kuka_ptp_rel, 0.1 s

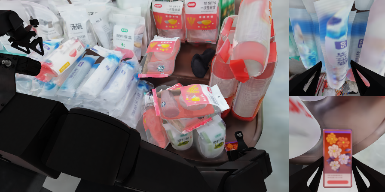R joints -14 41 8 -31 -6 49 10, 333 -527 32, 38 18 -91, 43 -90 0, 67. L joints 112 -70 -116 108 101 37 -78, 388 388 473, 5 0 -100, 2 -100 0, 79. Camera -95 -396 966, 55 33 -77, 33 -93 -16

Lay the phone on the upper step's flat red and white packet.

R: PTP_REL {A1 1.15, A2 0.37, A3 -1.15, A4 -2.07, A5 -1.61, A6 0.22, A7 2.22}
R: GRIP(57.5)
L: PTP_REL {A1 0.67, A2 0.97, A3 0.58, A4 0.78, A5 0.44, A6 2.36, A7 -0.58}
L: GRIP(80.1)
